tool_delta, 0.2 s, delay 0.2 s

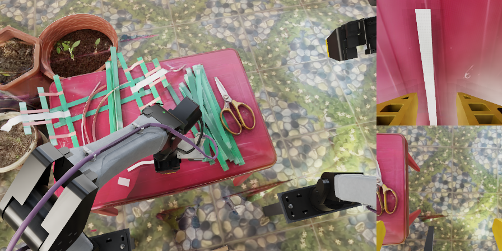R 340 436 352, -9 88 48, 97 -3 23, 93. L -57 722 180, -3 100 -3, 15 -3 -99, 30. Camera 743, 0 93 36, 100 0 0

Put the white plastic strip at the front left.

L507494514502503499499
